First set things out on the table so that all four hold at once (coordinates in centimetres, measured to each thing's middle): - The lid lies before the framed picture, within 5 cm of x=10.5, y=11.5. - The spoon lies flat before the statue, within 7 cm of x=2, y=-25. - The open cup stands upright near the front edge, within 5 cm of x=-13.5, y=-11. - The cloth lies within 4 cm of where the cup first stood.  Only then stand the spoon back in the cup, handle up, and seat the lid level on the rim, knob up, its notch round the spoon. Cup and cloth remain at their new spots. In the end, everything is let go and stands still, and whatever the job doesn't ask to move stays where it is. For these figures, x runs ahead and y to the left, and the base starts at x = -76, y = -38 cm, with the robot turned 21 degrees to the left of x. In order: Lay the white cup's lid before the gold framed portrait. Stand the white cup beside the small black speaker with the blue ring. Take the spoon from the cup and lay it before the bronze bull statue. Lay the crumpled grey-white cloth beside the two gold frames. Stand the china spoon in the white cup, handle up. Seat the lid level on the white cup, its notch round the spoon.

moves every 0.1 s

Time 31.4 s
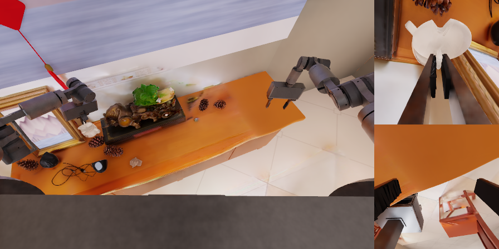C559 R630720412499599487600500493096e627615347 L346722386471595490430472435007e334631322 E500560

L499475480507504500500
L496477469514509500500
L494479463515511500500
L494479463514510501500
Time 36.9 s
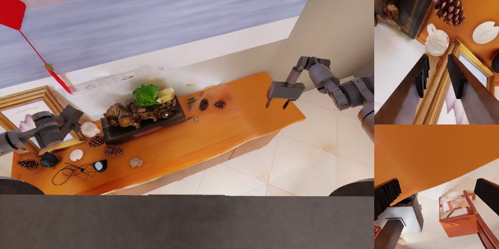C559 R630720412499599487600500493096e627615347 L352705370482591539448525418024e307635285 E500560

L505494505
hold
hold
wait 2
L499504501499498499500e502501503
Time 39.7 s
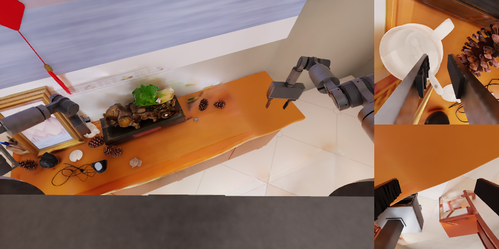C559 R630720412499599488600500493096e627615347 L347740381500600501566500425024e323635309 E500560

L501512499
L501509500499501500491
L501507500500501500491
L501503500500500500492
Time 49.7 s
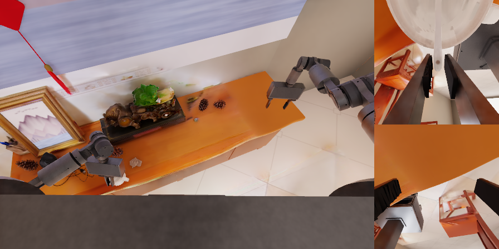C559 R630720412499599487600500493096e627615347 L399737302495590457599500489016e354663272 E500560

L500502499500501500493
L500501500500500500495
L500501500500500500495
L500501500500500500495
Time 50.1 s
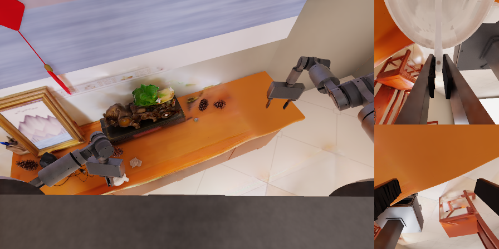C559 R630720412499599487600500493096e627615347 L399738301495590457599500489009e354663272 E500560

L499500500500500500495
L499495500500500500495
L500491499500500500506
L500473497
L499456494
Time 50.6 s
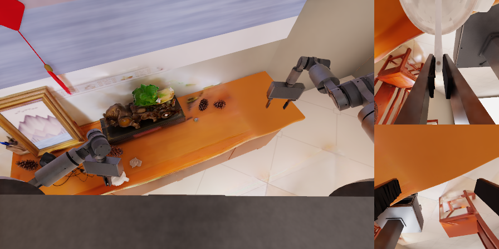C559 R630720412499599487600500493096e627615347 L399729300495590456599500489009e354663271 E500560

L499453494
L500454495
L507466506505495503500
L513481518509489507500
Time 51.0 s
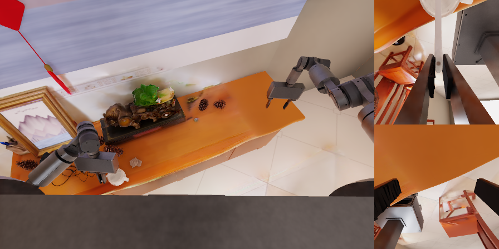C559 R630720412499599487600500493096e627615347 L400712301493592460600505495009e356664272 E500560

L514484519509488509500
L514483519510488508500
L509490511506494504500
L503498502
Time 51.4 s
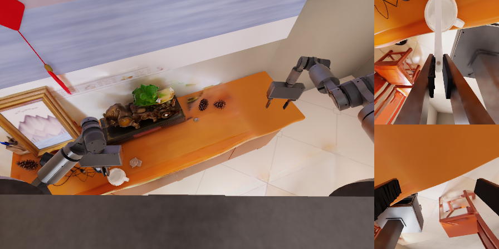C559 R630720412499599487600500493096e627615347 L404707307489595469599514509009e364664275 E500560

hold
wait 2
L503503502501499500500e501500501
L509510507502495502500e506500503
L517519513503489504500e512500506
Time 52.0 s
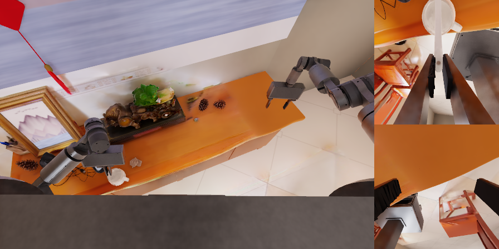C559 R630720412499599487600500493096e627615347 L407710309489595471598516515009e366664276 E500560

L525527519505485506500e517500509
L528533523507483508500e521499511
L531538528510482509500e524498512
L531541531513481509500e526497513
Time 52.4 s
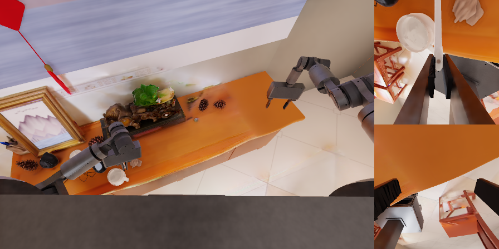C559 R630720412499599488600500493096e627615347 L420726320485597480587523544009e375663280 E500560

L528541534515481509500e528496513
L525539537516482508500e529494513
L522536538517483507500e529493514
L519530538517485506500e527492513
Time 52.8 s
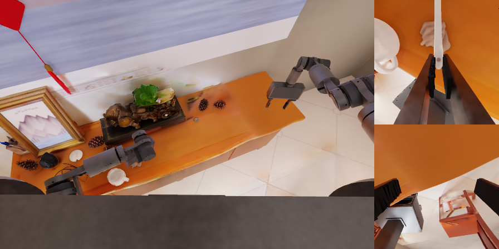C559 R630720412499599488600500493096e627615347 L431743337476597500568517571009e387661286 E500560

L516525537517488505500e526492512
L512518533515491503500e522493509
L510513528512493501500e518494507
L506509521509495501500e513495505
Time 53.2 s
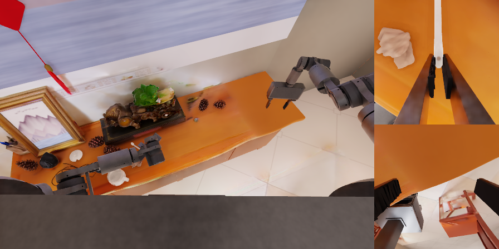C559 R630720412499599488600500493096e627615347 L436750351472594517557503582009e396658289 E500560

L503504512505498501500e507497503
L501501504e503499501
hold
hold
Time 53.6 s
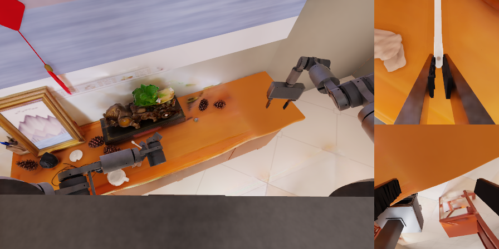C559 R630720412499599488600500493096e627615347 L436751353471594520557500582009e398657290 E500560

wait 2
L500506500
L500512500
L500513500
L500508500
